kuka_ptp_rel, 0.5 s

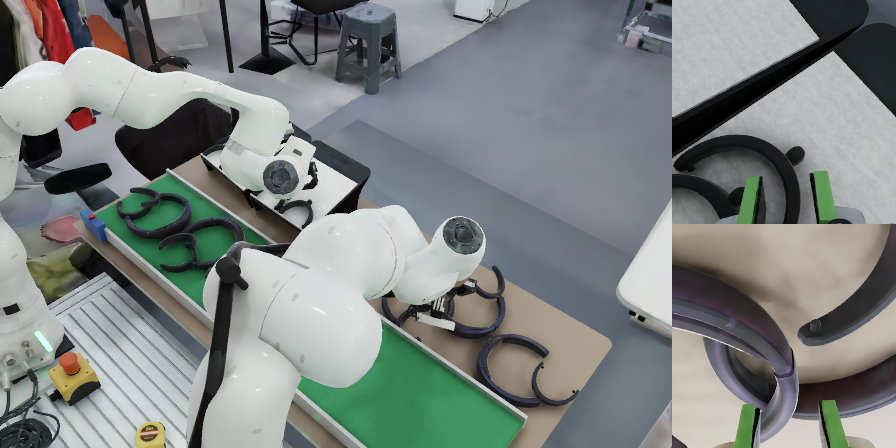R joints 17 17 -6 -118 35 155 136, 663 -261 69, 34 29 -90, -49 87 9, 30. L joints 1 25 -38 -105 77 109 -137, 656 205 129, 56 57 -60, 82 -52 26, 25. Camera -104 -720 1051, 52 52 -67, 71 -71 0

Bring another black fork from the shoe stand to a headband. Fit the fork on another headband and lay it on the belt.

R: PTP_REL {A1 -0.75, A2 4.59, A3 1.85, A4 1.56, A5 3.38, A6 3.00, A7 -2.98}
R: GRIP(31.0)
L: PTP_REL {A1 -0.93, A2 2.78, A3 1.60, A4 1.19, A5 1.92, A6 0.70, A7 -1.24}
L: GRIP(25.5)
